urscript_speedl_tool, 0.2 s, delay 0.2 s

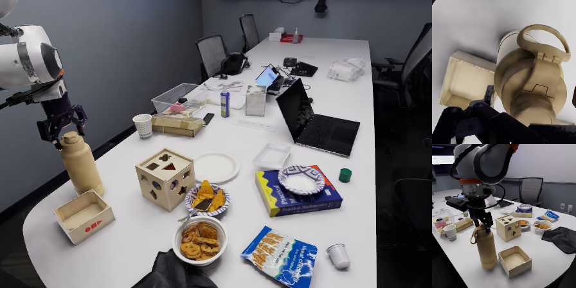R -487 417 703, 1 100 -2, 37 1 93, 87. Camera 641, -2 53 85, 100 4 0

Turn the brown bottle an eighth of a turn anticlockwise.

speedl(in_tool([-0.003, 0.002, -0.001, 0.00, 0.00, 0.00]), a=5)
rq_move(0)
